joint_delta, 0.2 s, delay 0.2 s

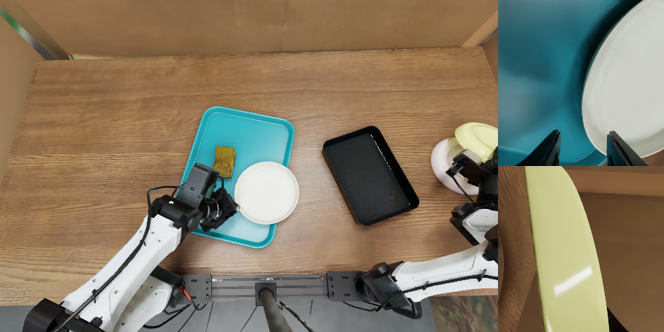R joints -58 114 38 66 -29 -96, 321 -601 125, 88 -47 -11, 11 -3 99, 14. L joints -25 70 33 -33 19 -61, 195 95 65, 15 -44 -89, 49 -75 45, 31. Camera 66 36 788, 33 1 -94, -2 -100 -2

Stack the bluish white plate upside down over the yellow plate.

R498586478599496514486 L483543480566494484499
